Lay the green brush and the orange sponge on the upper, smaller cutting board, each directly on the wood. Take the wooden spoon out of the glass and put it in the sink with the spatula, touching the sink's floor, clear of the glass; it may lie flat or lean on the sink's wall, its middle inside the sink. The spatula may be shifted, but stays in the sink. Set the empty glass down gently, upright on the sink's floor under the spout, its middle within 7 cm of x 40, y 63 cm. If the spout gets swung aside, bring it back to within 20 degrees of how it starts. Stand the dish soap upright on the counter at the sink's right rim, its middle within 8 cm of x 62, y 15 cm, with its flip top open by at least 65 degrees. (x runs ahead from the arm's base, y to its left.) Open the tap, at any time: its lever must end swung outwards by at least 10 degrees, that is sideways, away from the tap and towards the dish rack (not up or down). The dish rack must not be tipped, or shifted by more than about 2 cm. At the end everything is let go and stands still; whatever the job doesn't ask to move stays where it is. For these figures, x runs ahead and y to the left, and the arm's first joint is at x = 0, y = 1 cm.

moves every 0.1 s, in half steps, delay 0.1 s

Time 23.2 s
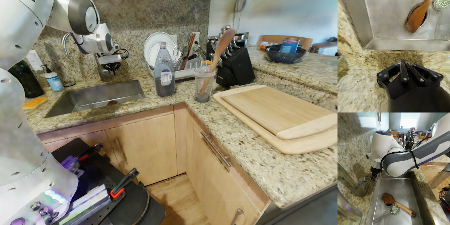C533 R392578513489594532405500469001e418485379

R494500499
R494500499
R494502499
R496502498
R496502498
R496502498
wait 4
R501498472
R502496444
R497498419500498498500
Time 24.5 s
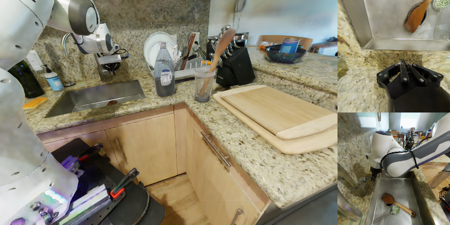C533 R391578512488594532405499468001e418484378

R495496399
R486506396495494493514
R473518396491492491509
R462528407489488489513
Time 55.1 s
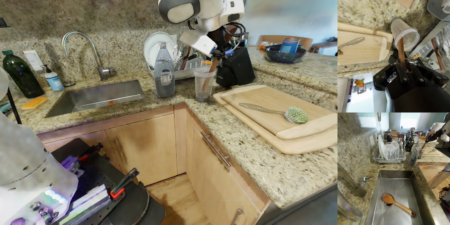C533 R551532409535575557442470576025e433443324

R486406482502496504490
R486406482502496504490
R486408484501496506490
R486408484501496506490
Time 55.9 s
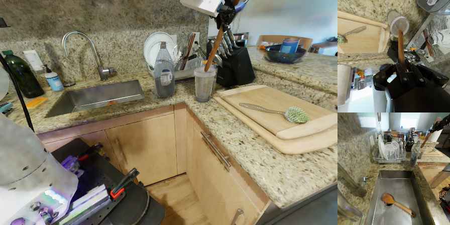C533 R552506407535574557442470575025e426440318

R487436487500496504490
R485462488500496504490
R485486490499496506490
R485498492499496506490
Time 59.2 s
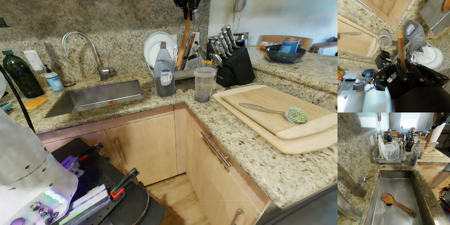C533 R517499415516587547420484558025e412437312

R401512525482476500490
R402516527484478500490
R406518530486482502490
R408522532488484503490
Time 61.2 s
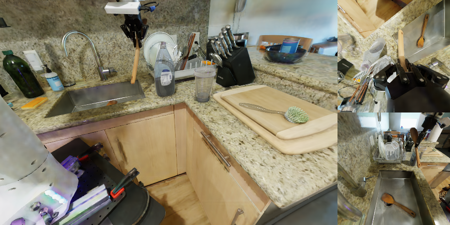C533 R457526446495598521404490524025e413439324

R433542555487486507490
R434544553487486505490
R432546551488490503490
R432550549488492501490
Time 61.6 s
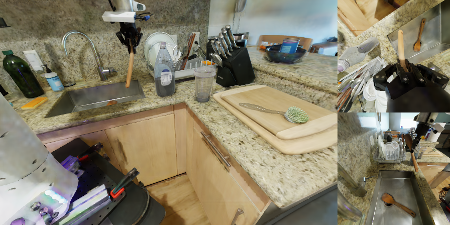C533 R447534451493599515402490519025e416441331

R432552547486492498490
R435554545486492498490
R437556541486494498490
R437558539486494500490
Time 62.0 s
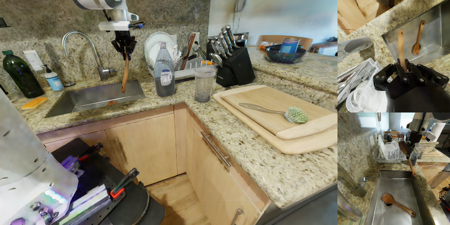C533 R437543456494600508401493515025e418444338

R440562535484494500490
R440564534484494500490
R440566532484494498490
R440566532484494498490
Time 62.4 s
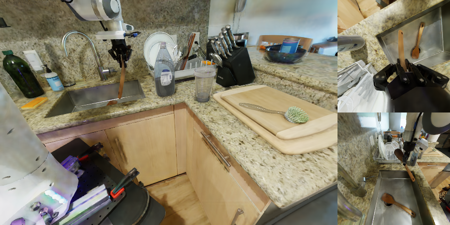C533 R429554459496600500401496513025e419449346

R443568528484494498490
R445570528482492498490
R451574525484494498490
R457576523486496500490
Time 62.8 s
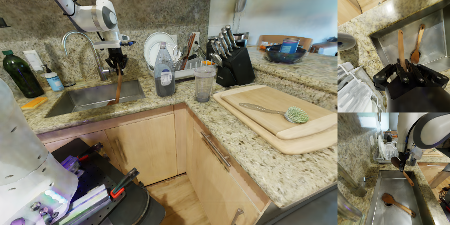C533 R420566460499600491400500509025e420454354

R466580516492498501490
R477584511
R487586509
R491586505
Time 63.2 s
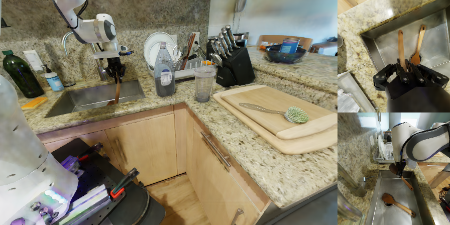C533 R416579460499599487400501508025e421460361

R495586506
R496584504
R496574516
R497566526
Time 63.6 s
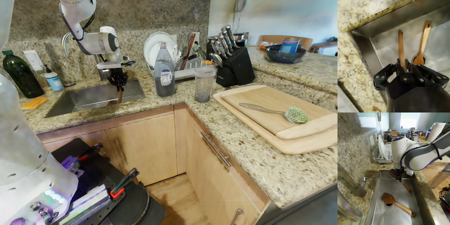C533 R416593460499599487400500508025e422466366

R498560538
R500558550
R500560556
R499564558
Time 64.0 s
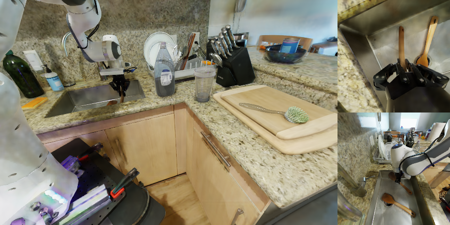C533 R416601463500599487400501507025e423472370

R500568556
R500570554
R500570550
R499564546
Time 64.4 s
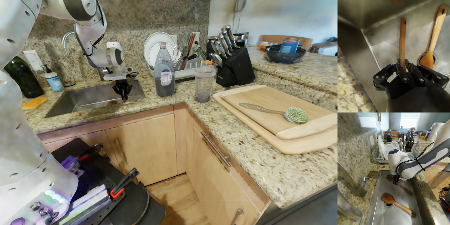C533 R417611467500599486400501507025e423480375

R500550540
R498542536
R498534534
R499528530
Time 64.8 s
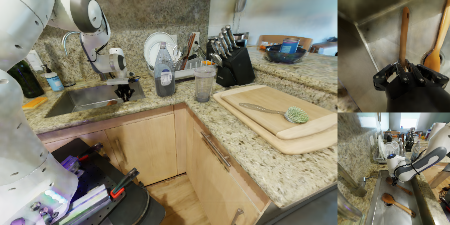C533 R417618470499599486400500508025e423487379

R499520528
R499518526
R499518524
R499518524
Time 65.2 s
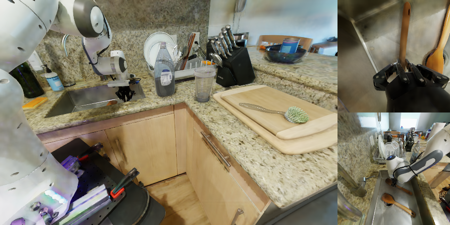C533 R417621471499599486400500508025e423490380

R499520524
R499518524
R498514522504500500528
R498508522504500500528
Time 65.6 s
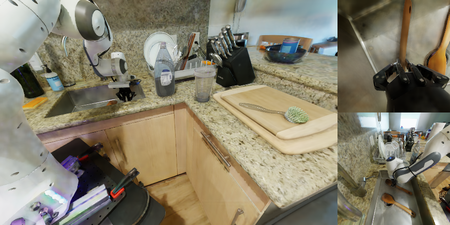C533 R417623471499599486400500508025e423492381

R498504520504500500528
R498502518504500502519
R500500518504500502510
R500500516
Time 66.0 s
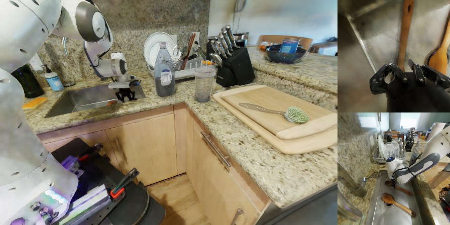C533 R417624472500599487400501508052e423493381

R498502514
R499502510
R497502506
R496500502
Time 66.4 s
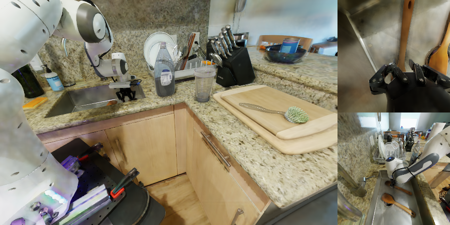C533 R417624474499599488400500508052e423494381

R496500500
R496498500
R496498500
R496498498
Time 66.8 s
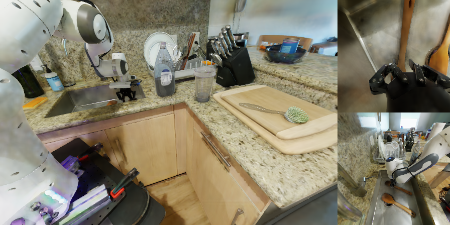C533 R417624474499599488400500507052e423494381

R496498498
R496498498
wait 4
R500470498
R500440498
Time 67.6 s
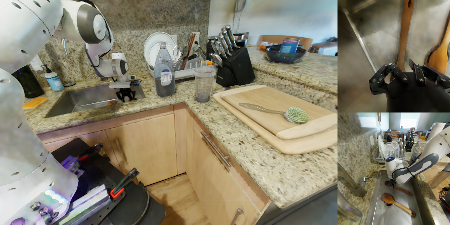C533 R416624474499599488400499507052e423493381

R491414495
R483396488500500498500
R464398476507498495506
R450408464515498492506
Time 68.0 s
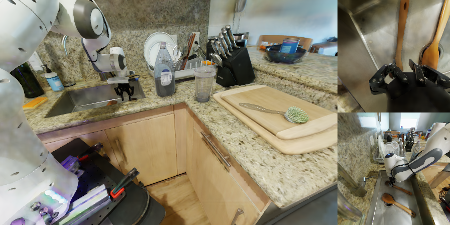C533 R414613477498600491400499506053e421487379

R437422455521498488508
R431430450524498487500
R431434448524498485507
R433436448526498485505
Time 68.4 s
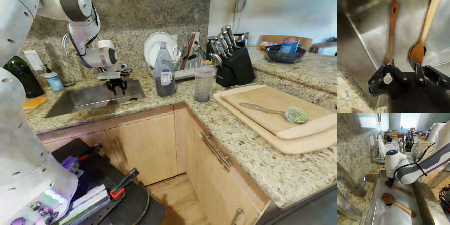C533 R402603476500600503400500504062e417476374

R435436448526498483507
R438438447526498483500
R440442445526500483507
R440444443526500485500
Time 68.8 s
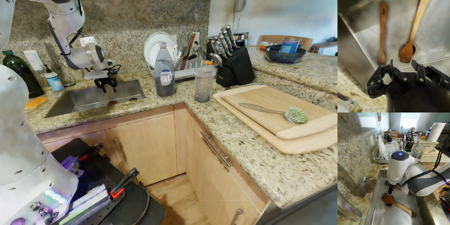C533 R389596473504599516400504502070e411466368

R440446443526500487506
R438448441523498491500
R438450439521498492500
R438452439519498496500
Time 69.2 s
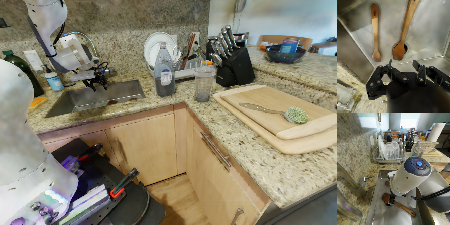C533 R376590468507596527400508500076e404460362

R436456439516496498500
R436458439516496500500
R436462439516496500505
R437464437516496500505
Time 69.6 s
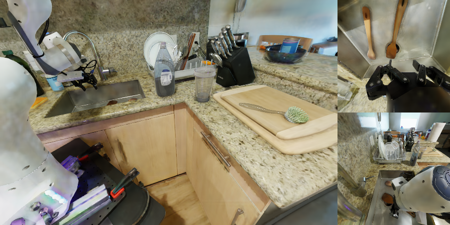C533 R364585462506594534400507497077e398455357

R435466434514496500506
R433466434514496500500
R433466436514498502500
R435466436514498502500
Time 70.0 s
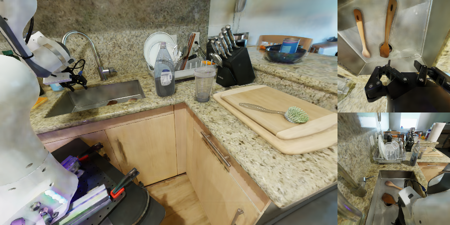C533 R351582454504592540400506494083e394452352

R434468438514496502500
R434470438516496502500
R432472442516496504505
R430476444516496504505
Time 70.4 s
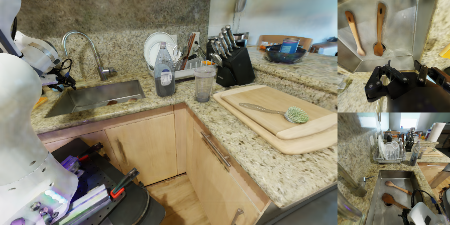C533 R338579447501589546401506492084e390450348

R427480450514496504505
R427484454514498504500
R426488459512500503500
R425492467512502503500
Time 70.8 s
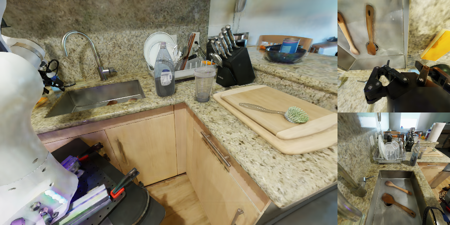C533 R325578440497586550401503489089e386449345

R422496479514502504500
R417502487514502504500
R442506496510502501500
R444512500510502501500
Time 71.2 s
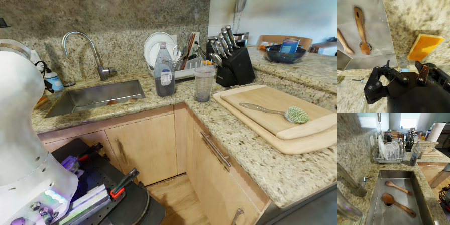C533 R313577436495584554401502489089e382450344

R447512504510502501500
R447512504510502501500
R459510503508502501500
R464510502506502501500
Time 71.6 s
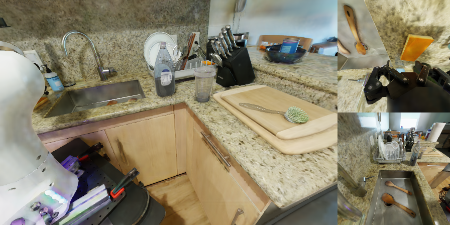C533 R306578435494583556401501489089e378452345

R468508502506502501500
R471506505508502501500
R473506503508502501500
R475506503506502501500
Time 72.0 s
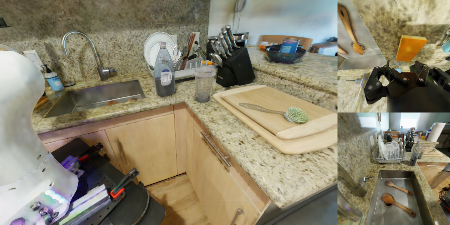C533 R302579435494582557401500489089e376454346

R478504502506502501500
R477504504506502501500
R478504502506502501500
R484504502506502501500
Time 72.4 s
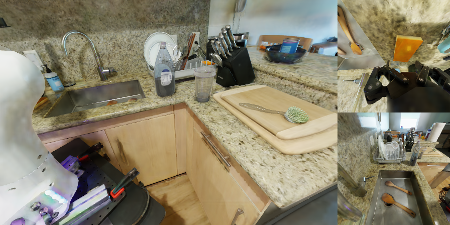C533 R299580435493581558401500489089e375455347

R490504503
R494502503
R498502504
R498500504
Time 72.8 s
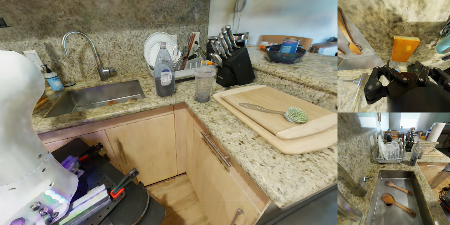C533 R298580435493581558401499490089e374455347

hold
hold
hold
hold
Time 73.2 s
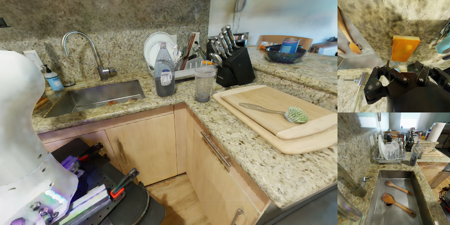C533 R297580435494580560400500490089e373456347

hold
hold
R504514504500496500500
R505526511
R505534513
